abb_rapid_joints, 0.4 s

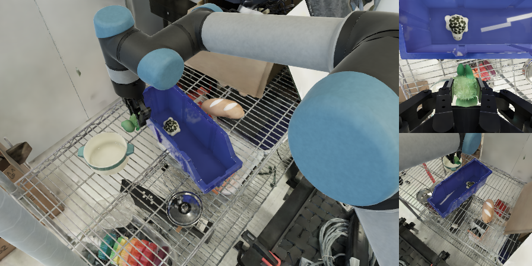R joints -180 -49 71 -111 -90 99, 741 141 178, -1 0 -100, -99 14 1, 32. Camera 262 404 825, 40 -42 -81, -72 -69 0
MoveAbsJ [-179.6,-48.7,70.8,-111.4,-89.7,98.7], vmax, fine, tool0;
g_MoveTo 31.6;

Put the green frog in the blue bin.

MoveAbsJ [-188.0,-59.5,84.6,-114.7,-90.0,90.3], vmax, fine, tool0;
g_MoveTo 17.4;
